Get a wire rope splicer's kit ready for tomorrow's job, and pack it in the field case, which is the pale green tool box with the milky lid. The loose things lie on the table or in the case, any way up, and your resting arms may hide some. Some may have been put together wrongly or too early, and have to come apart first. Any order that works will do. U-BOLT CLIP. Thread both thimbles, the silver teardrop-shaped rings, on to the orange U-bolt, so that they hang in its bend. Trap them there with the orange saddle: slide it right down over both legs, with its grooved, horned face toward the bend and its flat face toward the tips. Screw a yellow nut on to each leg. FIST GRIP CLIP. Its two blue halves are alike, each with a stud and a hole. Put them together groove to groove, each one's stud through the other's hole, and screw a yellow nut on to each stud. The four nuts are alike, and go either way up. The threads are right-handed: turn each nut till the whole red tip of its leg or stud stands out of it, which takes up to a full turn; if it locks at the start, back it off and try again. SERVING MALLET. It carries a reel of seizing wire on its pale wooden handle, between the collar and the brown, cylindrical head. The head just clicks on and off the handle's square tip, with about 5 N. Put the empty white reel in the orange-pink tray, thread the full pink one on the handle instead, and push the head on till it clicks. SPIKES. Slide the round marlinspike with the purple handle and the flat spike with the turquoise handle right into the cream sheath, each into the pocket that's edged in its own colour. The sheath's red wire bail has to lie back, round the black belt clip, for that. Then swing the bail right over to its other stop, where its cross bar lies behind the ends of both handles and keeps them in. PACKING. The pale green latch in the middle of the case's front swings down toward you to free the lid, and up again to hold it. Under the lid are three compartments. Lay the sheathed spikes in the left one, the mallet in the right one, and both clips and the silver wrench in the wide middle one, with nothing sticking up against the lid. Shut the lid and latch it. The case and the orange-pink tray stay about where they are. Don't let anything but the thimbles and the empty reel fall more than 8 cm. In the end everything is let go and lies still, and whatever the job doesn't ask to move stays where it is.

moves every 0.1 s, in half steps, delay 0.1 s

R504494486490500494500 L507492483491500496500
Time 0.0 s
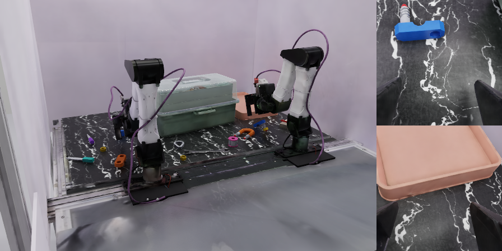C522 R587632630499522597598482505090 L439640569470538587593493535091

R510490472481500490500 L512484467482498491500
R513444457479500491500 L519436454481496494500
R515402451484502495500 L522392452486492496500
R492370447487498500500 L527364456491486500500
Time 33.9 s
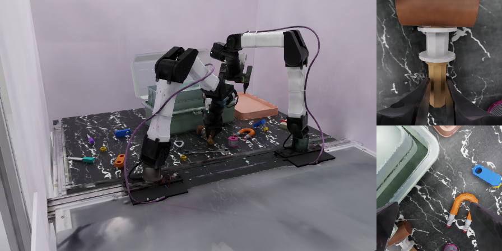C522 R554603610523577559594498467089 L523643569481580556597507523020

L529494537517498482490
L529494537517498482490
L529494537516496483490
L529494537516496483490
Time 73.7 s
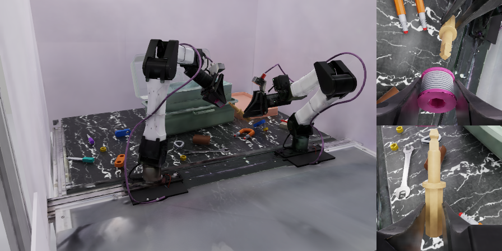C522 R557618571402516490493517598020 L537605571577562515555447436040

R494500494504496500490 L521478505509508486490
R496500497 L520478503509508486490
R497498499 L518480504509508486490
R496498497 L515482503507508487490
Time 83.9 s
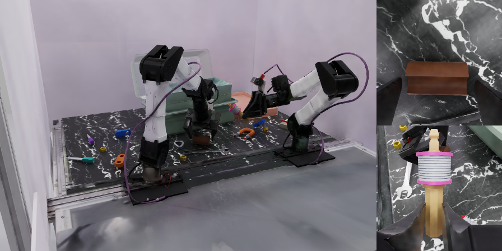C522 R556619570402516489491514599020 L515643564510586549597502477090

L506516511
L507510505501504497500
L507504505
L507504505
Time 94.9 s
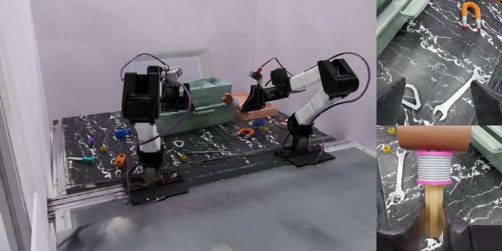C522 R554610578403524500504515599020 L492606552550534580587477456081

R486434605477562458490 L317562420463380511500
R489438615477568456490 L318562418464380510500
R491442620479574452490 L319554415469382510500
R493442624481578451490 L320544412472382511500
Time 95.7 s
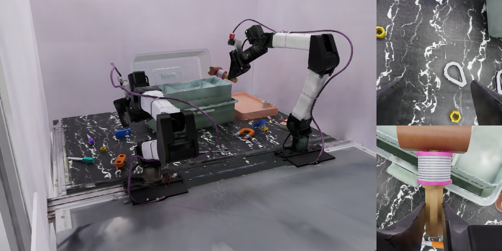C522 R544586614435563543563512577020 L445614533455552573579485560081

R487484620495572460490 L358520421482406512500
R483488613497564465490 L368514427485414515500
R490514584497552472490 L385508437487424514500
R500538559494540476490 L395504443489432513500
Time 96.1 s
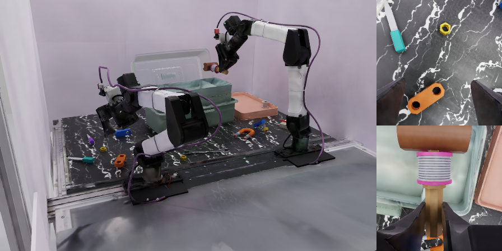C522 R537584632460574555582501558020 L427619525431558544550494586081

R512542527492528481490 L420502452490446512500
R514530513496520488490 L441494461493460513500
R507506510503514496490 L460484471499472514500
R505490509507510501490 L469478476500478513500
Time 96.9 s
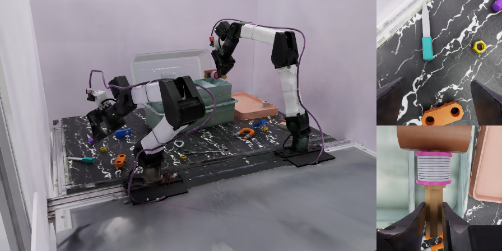C522 R538592634472581552586497551020 L419622521424559527533499594081

R500488509508508502490 L483486480498486508500
R499488507508506502490 L488488486498492505500
R498490505506504503490 L492490493
R499492503 L497492499
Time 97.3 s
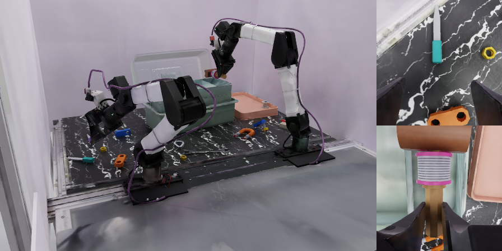C522 R538591635474579555588496548020 L417622518421557522527501596081

R503494501 L499492503
R504494498 L500494504
R503494496 L500496504
R503494496
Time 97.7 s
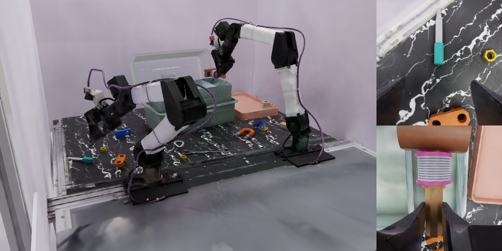C522 R538591636474579556588496547020 L417620518420556522527501596081

R504494498
R502496499
hold
hold
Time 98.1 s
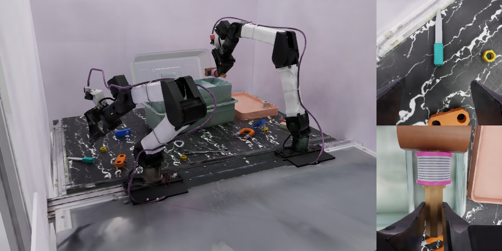C522 R538590635473578556588496547020 L417620518420556522527501596081

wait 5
R498510501505500502490
R496516502511502503490
R497538499511502503490
R495546503510502502490
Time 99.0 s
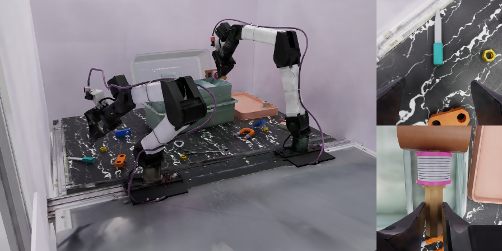C522 R539594634474578556588495547020 L417620518420556522528501596081

R489542506508500502490
R488538507506500503490
R491532505503500501490
R494526501
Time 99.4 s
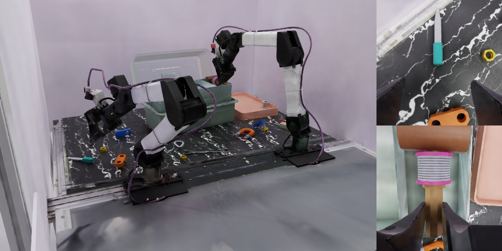C522 R540603634475578557588495547020 L417621518421557522528501596081

R490514503503500501490
R488516504500498500490
R489510501
R489508501
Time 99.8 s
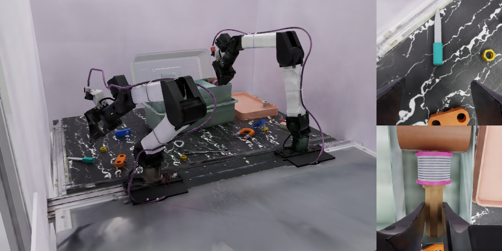C522 R539604634474578557588495547020 L417621518421557522528501596081

R489508501
R489508501
R489508501
R489508501
R491508500
R492508502
R495510503
R497510504
R499510503
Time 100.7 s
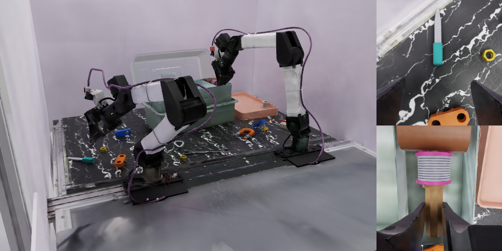C522 R538604634473578557588495548020 L417621518421557522528501596081

R498508501
R500504500
hold
hold
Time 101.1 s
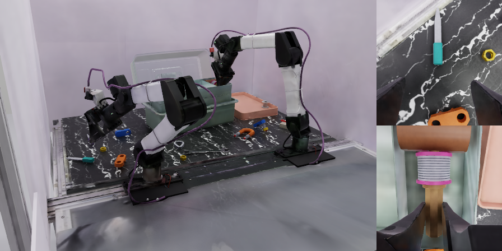C522 R538605635474578557588495548020 L417621518421557522528501596081

hold
R502498499500500500514
R502498499500500500514
R500498500500500500513
hold
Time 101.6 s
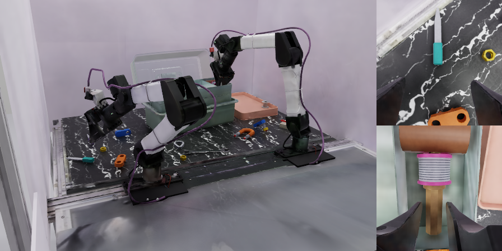C522 R538605635474578557588495548032 L417621518421557522528501596081

R504490495495500496500
R508480494492500493500
R509464491492500493500
R513460486490500490500
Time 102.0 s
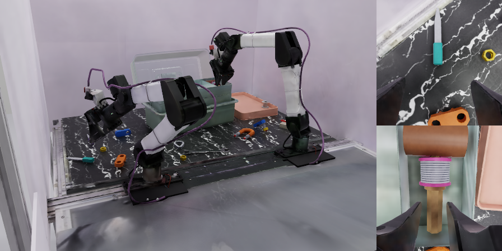C522 R537599636473577558588495547032 L417621518421557522528501596081

R514456484490500490500
R512450484491498491500
R504448457495484496500
R500446428499470498500
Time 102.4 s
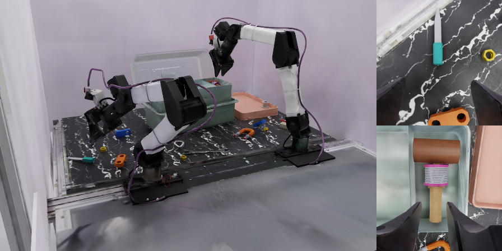C522 R536588637471575559588496548032 L417621518421557522528501596081

R488476384502452504500
R481486354506440511500
R484510334508436514500
R475520341509436518500
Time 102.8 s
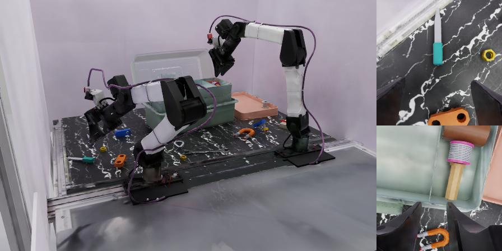C522 R534588620460576552576496564032 L417621518421557522528501596081

R471544352509438518500
R469564360507440517500
R471576364506442515500
R472574366507444517500
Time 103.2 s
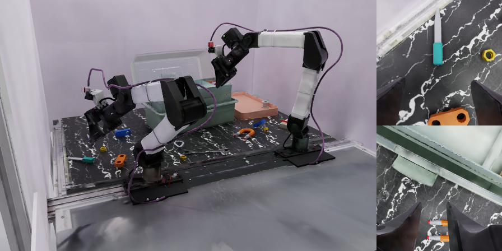C522 R532598593441572537551498586032 L417621518421557522528501596081

R470572367508444519505
R470572367508446519505
R474574366505446518500
R478580365504448516500
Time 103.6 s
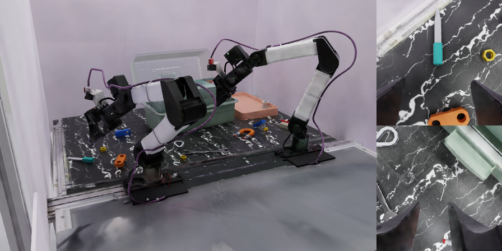C522 R529611571429568519525498597037 L417621518421557522528501596081

R482586364502448512500
R485590361500448509500
R485580386499456507500
R484574411499466507500
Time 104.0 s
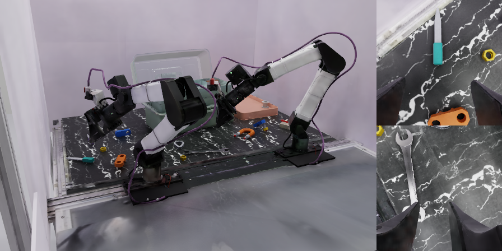C522 R527624552425567502501498600037 L417621518421557522528501596081

R485560451498482505500
R490548476499490503500
R495526491
R498516496
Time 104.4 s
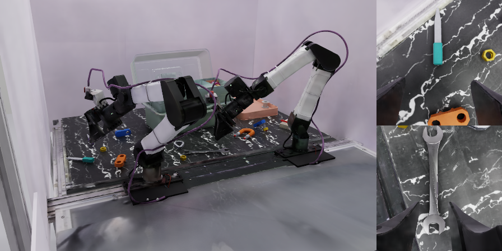C522 R524632543424565494491498600037 L417621518421557522528501596081

R507516496
R512520496
R513524495499498494500
R515524494499498494500
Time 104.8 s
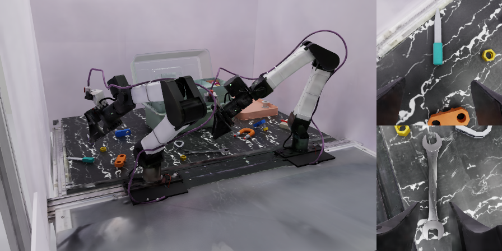C522 R524631543423563494491498600037 L417621518421557522528501596081

R513522495499498494500
R509514495
R504506495
hold
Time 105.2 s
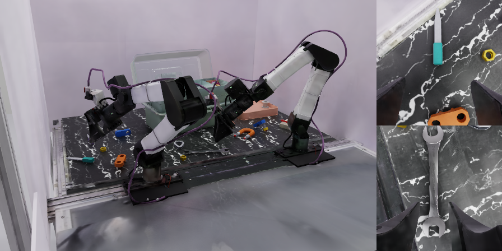C522 R525633543424565494491499600037 L417621518421557522528501596081

hold
hold
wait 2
R482508500500500504500
R464516501500502509500
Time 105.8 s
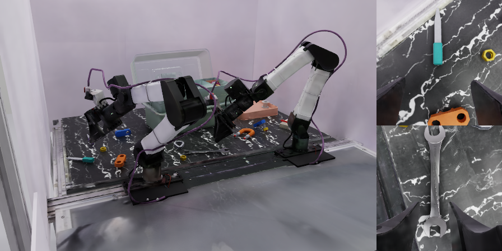C522 R525634543424565493490499600037 L417621518421557522528501596081

R455532501499502507500
R454540499499502507500
R462538500499502507500
R468534499499504507500
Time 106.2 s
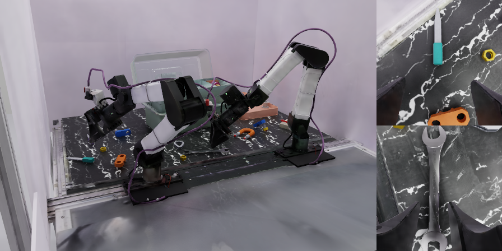C522 R520642542425566493490499599037 L417621518421557522528501596081

R475526500498504505500
R480518501
R486508503499502503500
R495504503
